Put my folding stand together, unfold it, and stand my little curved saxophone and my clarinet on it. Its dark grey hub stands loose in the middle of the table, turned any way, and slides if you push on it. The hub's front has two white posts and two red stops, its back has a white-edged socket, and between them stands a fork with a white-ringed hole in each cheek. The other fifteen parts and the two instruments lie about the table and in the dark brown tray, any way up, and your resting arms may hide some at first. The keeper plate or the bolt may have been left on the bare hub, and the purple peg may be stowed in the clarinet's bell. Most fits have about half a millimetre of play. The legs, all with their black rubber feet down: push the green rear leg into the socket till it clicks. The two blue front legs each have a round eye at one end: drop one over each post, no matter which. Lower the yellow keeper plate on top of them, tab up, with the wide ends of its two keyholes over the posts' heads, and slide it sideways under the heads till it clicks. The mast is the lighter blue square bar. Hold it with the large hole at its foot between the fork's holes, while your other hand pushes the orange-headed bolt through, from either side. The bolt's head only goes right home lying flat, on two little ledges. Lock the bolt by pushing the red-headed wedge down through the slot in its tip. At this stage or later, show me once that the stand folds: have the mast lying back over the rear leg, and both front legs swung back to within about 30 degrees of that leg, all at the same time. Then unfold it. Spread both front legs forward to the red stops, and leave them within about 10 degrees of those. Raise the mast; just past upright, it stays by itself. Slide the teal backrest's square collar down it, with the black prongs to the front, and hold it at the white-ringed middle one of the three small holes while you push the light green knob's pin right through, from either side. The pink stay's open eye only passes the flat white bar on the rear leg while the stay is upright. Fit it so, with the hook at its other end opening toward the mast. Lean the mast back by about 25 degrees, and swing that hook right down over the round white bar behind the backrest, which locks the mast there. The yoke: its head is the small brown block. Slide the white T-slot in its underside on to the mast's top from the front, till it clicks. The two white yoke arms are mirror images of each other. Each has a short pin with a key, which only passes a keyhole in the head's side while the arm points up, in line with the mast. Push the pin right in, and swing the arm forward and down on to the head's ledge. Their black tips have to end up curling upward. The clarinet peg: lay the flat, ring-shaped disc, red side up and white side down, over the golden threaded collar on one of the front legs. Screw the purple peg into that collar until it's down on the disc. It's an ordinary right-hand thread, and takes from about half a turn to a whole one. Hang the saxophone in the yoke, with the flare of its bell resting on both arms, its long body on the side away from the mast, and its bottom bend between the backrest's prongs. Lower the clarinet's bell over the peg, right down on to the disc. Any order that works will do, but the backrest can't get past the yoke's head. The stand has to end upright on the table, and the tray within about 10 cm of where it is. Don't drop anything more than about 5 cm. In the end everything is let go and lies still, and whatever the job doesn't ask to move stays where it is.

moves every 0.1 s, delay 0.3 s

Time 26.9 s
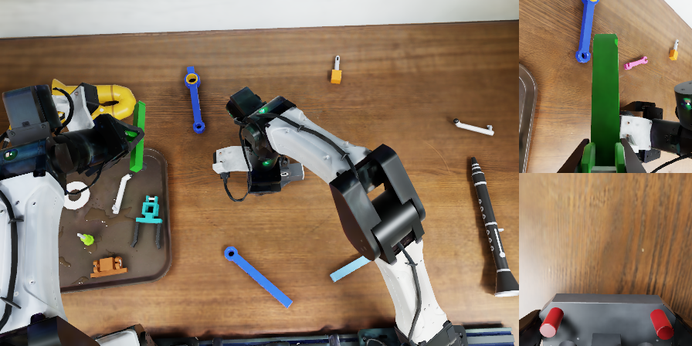C569 R499723331487599496490503599077 L448671332545570556573435522018

R497491523503528501490
R499491524503528501490
R500492525503529500490
R502492526503529500490
R504491526504530500490
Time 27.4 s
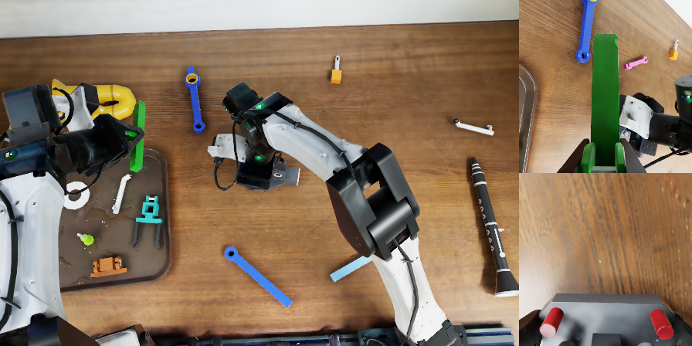C569 R497722334487599498518504598077 L448671332545570556573435522018

R506491526504530500490
R507491526504531499490
R508491527504531499490
R509491527504531500490
R510491526504531500490
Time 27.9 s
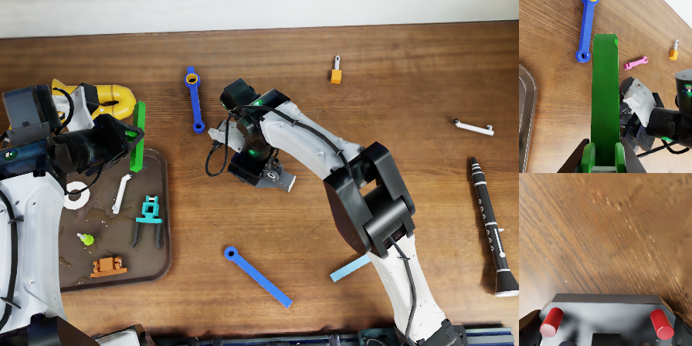C569 R496722337488599502548504588077 L448671332545570556573435522018

R512491526504531500490 L510500496501501506490
R512490525504531500490 L520500492501502511490
R512490523504528500490 L530505487502503515490
R512490522504526500490 L534511481502501516490
R512490521504523500490 L529520479500499515490
